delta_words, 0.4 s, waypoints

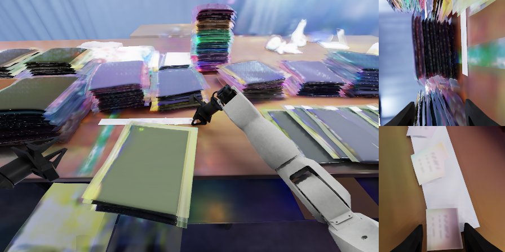R 17 499 575, -64 76 13, 26 6 96, 40. L -445 393 337, 34 17 92, -5 99 -16, 49. Base. Head 0 44. Camera 513, -1 68 73, 100 2 0

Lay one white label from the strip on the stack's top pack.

R right 1 down 5 tipright 1 close 15 L right 0 tipright 1 open 1 B500500501 E500500
